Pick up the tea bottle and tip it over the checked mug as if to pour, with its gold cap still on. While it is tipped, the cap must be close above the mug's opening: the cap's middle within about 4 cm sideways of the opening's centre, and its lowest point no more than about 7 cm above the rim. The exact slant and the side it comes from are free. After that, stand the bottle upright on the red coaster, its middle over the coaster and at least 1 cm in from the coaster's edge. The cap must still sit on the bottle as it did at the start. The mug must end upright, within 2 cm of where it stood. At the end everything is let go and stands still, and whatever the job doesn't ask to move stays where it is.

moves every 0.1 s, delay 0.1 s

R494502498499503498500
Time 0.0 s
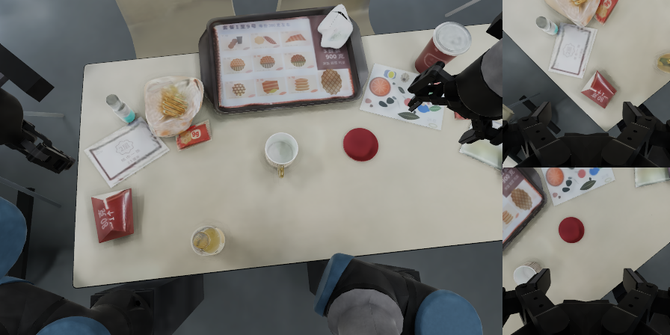C577 R573625296501600500580499440085 L418624285498600500579501439085

R489504497499507496500
R474510492498516491500
R463515489496522488500
R452520485495527485500
R450521485494529484500
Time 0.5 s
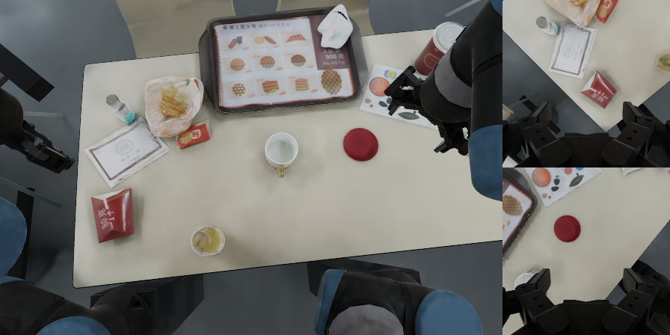C577 R561629293514599494562487423085 L418624285498600500579501439085

R447522484495530483500
R446521484495531482500
R445522484495531482500
R444522484494532482500
R443523483494533482500
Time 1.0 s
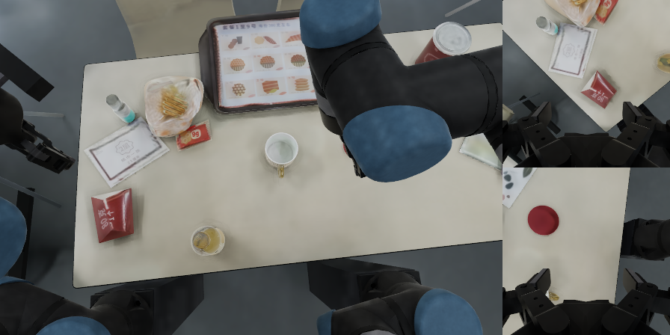C577 R537639286533591475513469406085 L418624285498600500579501439085

R442523483494533481500
R442524482494534480500
R441524483494534480500
R441525481494535480500
R441524482494535480500
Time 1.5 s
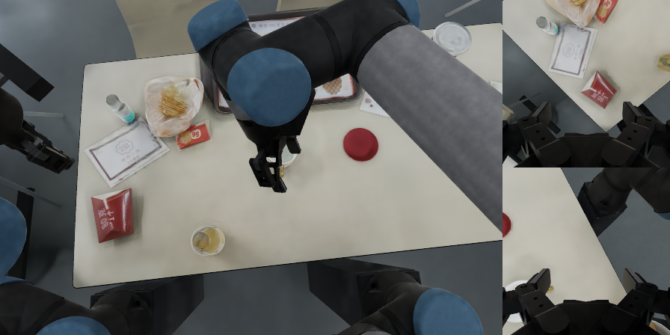C577 R510649279538576448454467418085 L418624285498600500579501439085

R442525481494536480500
R442525481494537479500
R443525479493537479500
R444525479493538479500
R452522481494534481500
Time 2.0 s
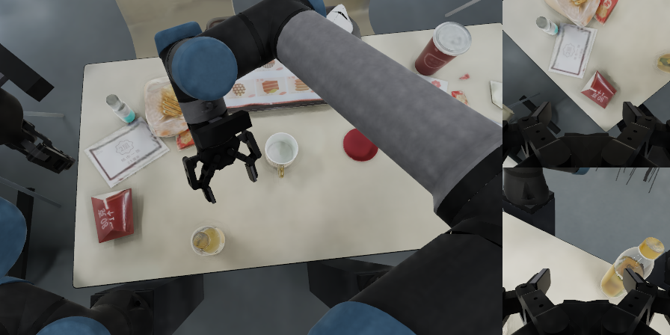C577 R484660270522560423409483461085 L418624285498600500579501439085

R459520483495530482500
R473514487496520488500
R482510490497514492500
R493505494498506497500
R497503496499503498500
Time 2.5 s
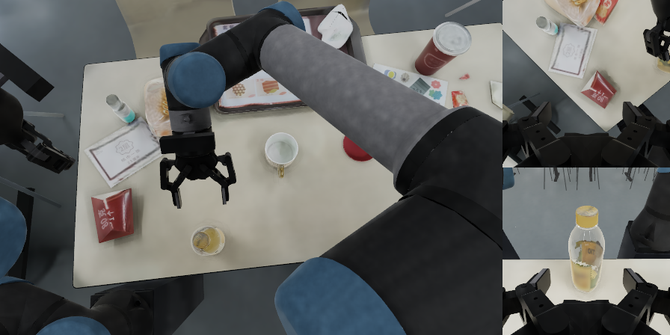C577 R472666265506554416400499492085 L418624285498600500579501439085

R501502497
R501502498
R501501498
R501501498
hold
hold
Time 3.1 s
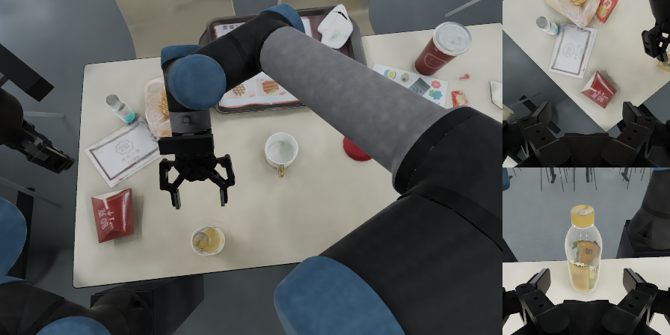C577 R472666265506553416400500493085 L418624285498600500579501439085

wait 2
R502504494
R504508490
R505516477
R505521468
R504523462
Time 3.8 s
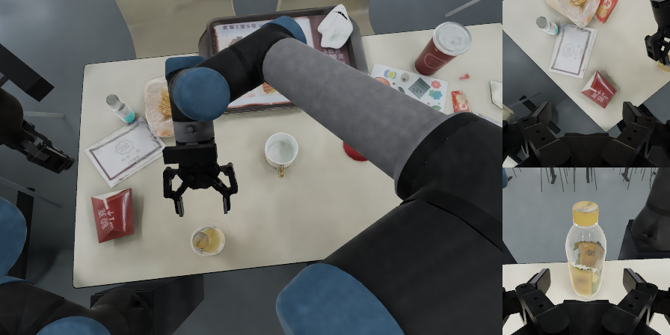C577 R473670260506553415400500493085 L418624285498600500579501439085

R503522464
R502517473
R501513479
R500507488500500500460
R500504491500500500460
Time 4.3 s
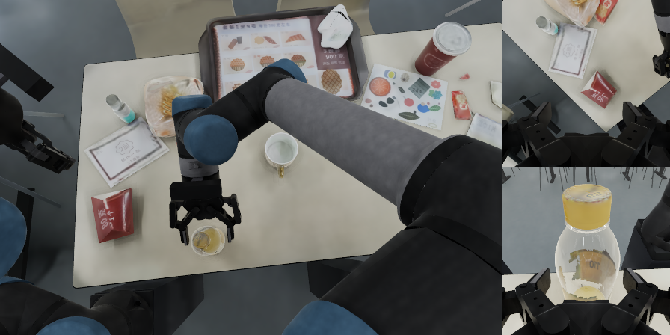C577 R475679246506553415400500493084 L418624285498600500579501439085

R500501497500500500460
R500500499500500500460
R500500500500500500460
R500500500500500500460
R500500500501500500460
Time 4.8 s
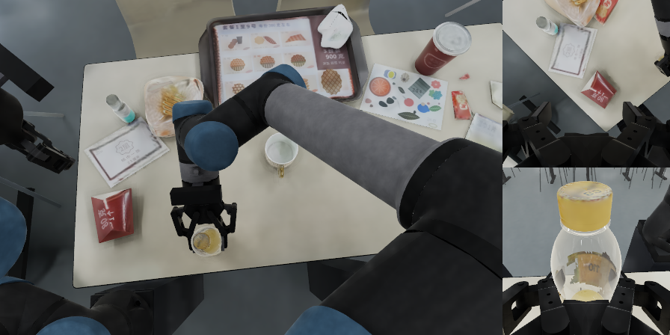C577 R475679245506553415400500493052 L418624285498600500579501439085

R500500501501500500460
R500500501
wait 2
R500495501
R500489501
R506472501500501500490
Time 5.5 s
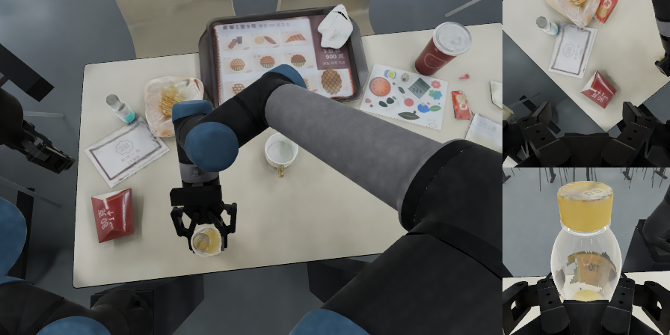C577 R475678245506553415400500493052 L418624285498600500579501439085

R512459501500503500490
R536465505500508501490
R556481509500513501490
R571496516500517500490
R569498520500518500490
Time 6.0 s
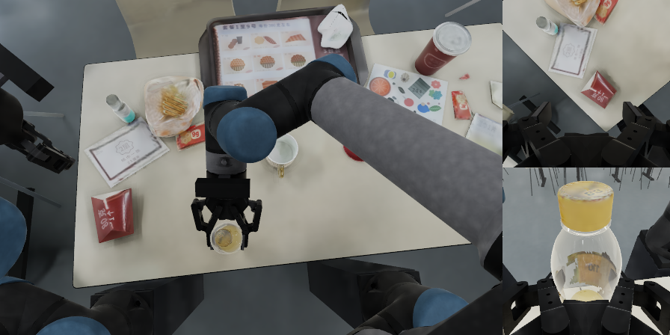C577 R489667247497553415400500504052 L418624285498600500579501439085

R566499528500518500490
R564499532500518500490
R559499542501519498490
R556499546502519497490
R549498554503519493490
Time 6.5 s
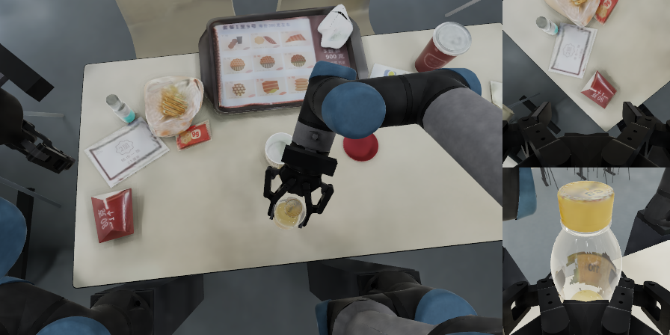C577 R518667261474553420405501532052 L418624285498600500579501439085

R545497558504519490490
R537497564504518485490
R533498566504518482490
R524498560504515480490
R519498552503513480490
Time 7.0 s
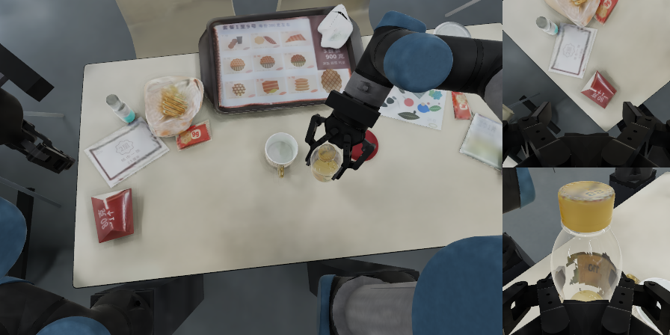C577 R537666291465566434422518560052 L418624285498600500579501439085

R511498535502507484490
R507499524501505489490
R502500510501502495490
R501500505
hold
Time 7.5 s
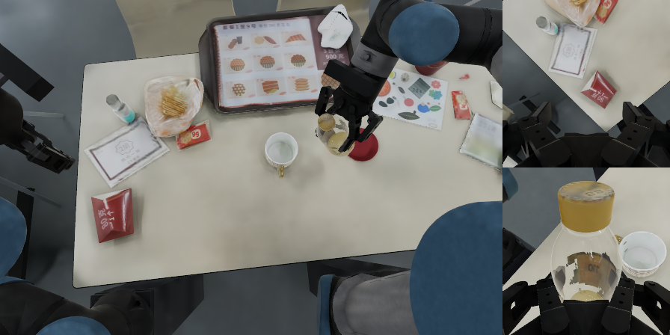C577 R540665301471572437430529566052 L418624285498600500579501439085

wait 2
R498501500500500496490
R497502500500500491490
R492505501501500481490
R490508501502500473490
R488513502502500467490
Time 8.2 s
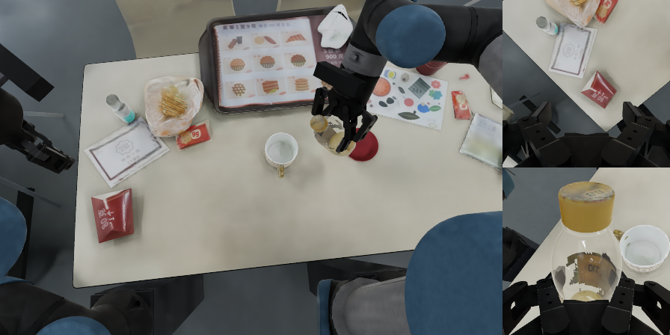C577 R538667301486577438437541566052 L418624285498600500579501439085

R490515502502500465490
R495518503502500464490
R499518503502500464490
R505512503502500464490
R507504502502500464490
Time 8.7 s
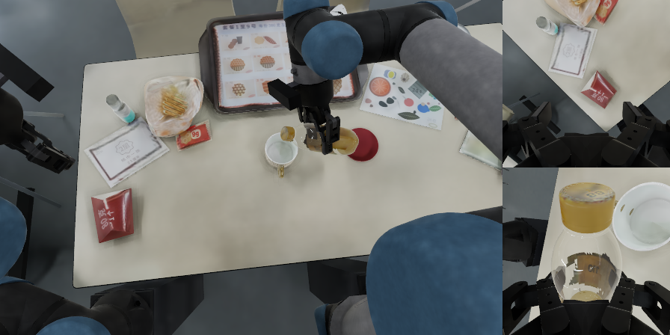C577 R536674302529575440468566568052 L418624285498600500579501439085

R507494501502500465490
R506489501502500466490
R503487501502500471490
R502489501502499476490
R500493500501500484490
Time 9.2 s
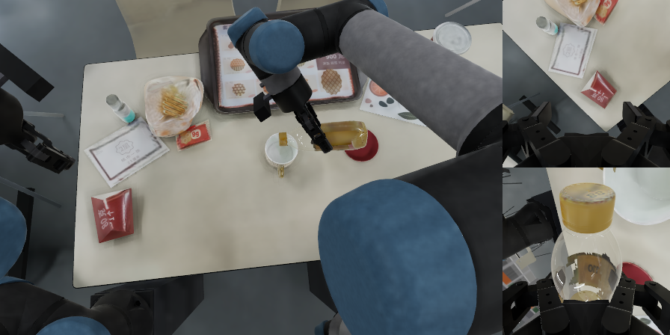C577 R539670302562554443503571570052 L418624285498600500579501439085

R499496500500500489490
R499498500500500495490
hold
hold
hold
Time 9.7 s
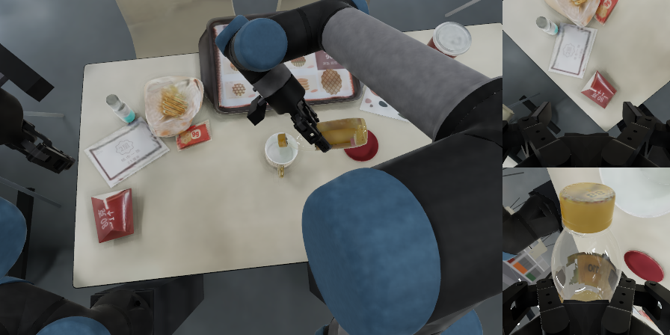C577 R539669302567548443510570570052 L418624285498600500579501439085

hold
R500502500500500505490
R500504500499500509490
R499508500499501519490
R497511499498501527490
R494512499498501534490
R492512499498501536490
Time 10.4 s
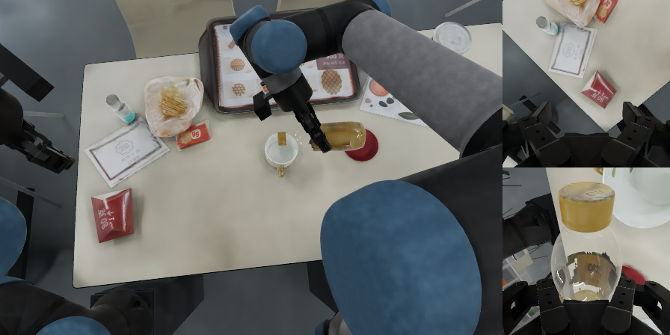C577 R537673302549565442488572569052 L418624285498600500579501439085

R491502499498501536490
R492493498498501536490
R500483500498500536490
R508481501498500537490
R524481503498500537490
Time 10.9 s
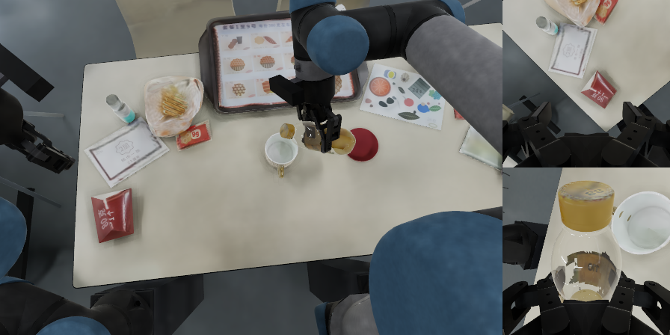C577 R535671302512578439454559567052 L418624285498600500579501439085

R534483504498500536490
R544487506498500535490
R545489508498500535490
R544494508498501536490
R542497509498501536490
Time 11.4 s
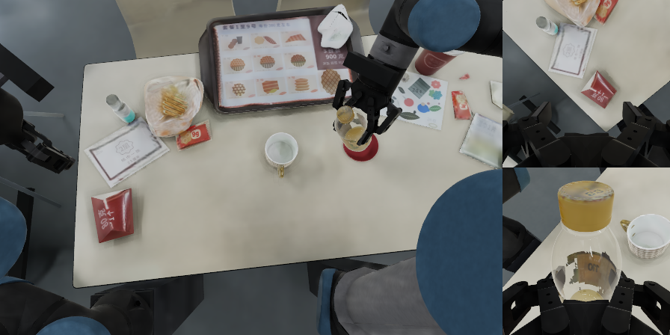C577 R551664305469570436429528565052 L418624285498600500579501439085

R535510508499501531490
R529521507499500525490
R516529504500500514490
R507529502500500506490
R500522501
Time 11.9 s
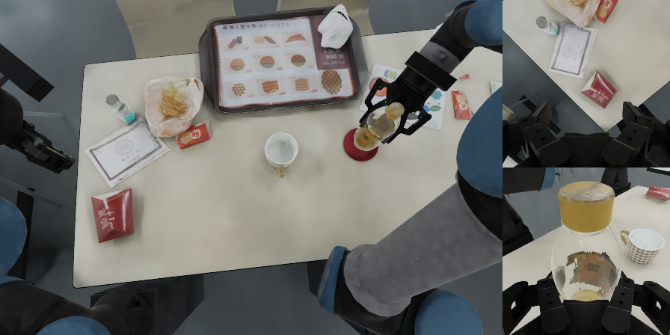C577 R564671308444552435424500565052 L418624285498600500579501439085

R500517500
R500510500
R500508499
R500504499
R499502499
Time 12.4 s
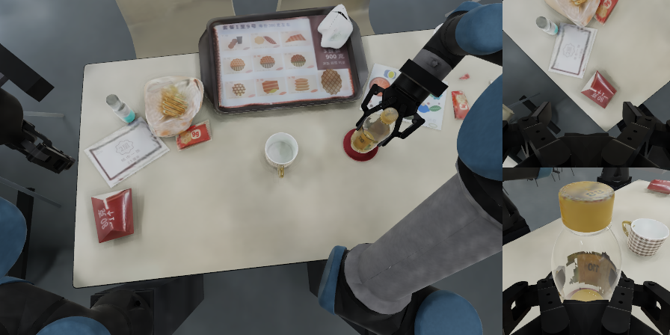C577 R565677308444552435424500565052 L418624285498600500579501439085

hold
hold
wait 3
R500500500500500500533
R500500500500500500533
R501500500500500500533
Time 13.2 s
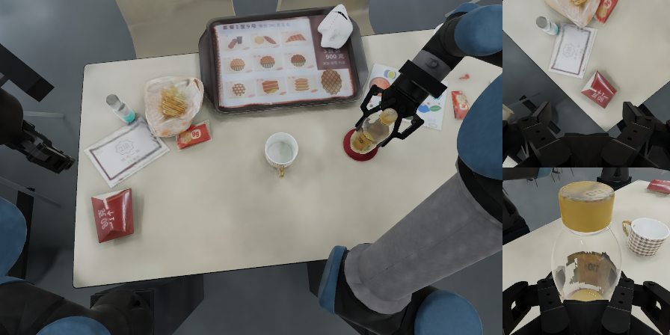C577 R564677308444552435424500565059 L418624285498600500579501439085

R501500500500500500526
R501500500500500500514
hold
R507493508
R514485517
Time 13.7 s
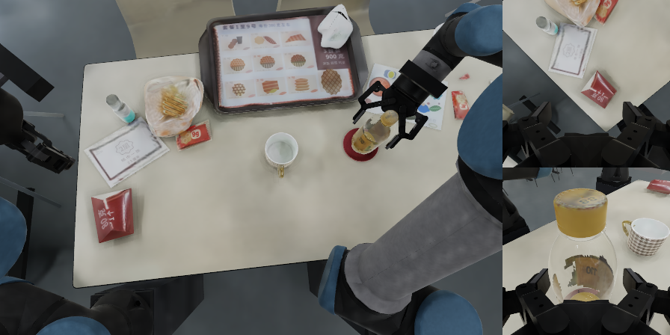C577 R565677308444552435424500565085 L418624285498600500579501439085

R522474526
R525468528
R523467526
R519469522
R512478514
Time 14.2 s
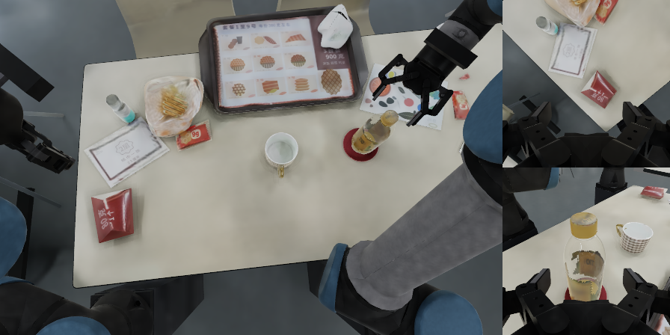C577 R574664319444552435424500565085 L418624285498600500579501439085

R509484510
R504493504
R503496503
hold
hold
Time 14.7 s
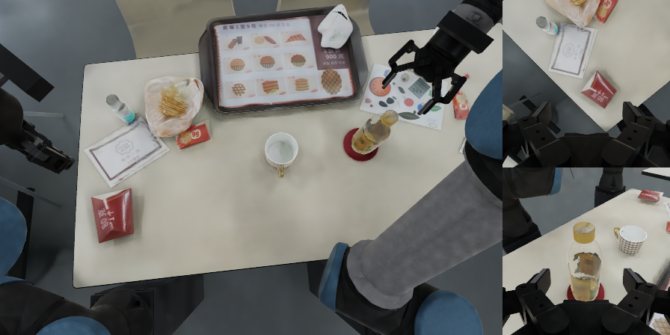C577 R576660321444552435424500565085 L418624285498600500579501439085

hold
hold
hold
hold
hold
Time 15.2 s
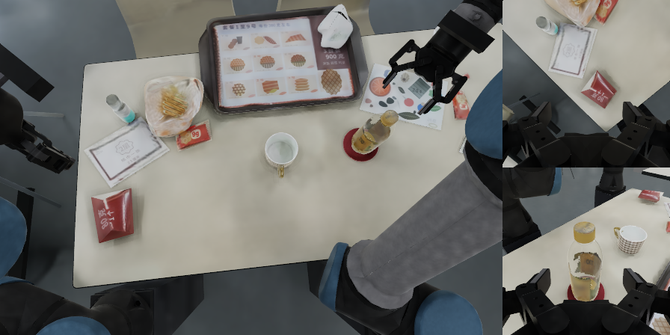C577 R576660322444552435424500565085 L418624285498600500579501439085

hold
hold
hold
hold
hold
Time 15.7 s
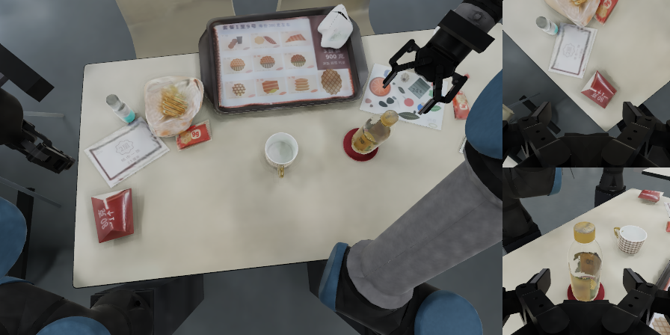C577 R576660322444552435424500565085 L418624285498600500579501439085

done
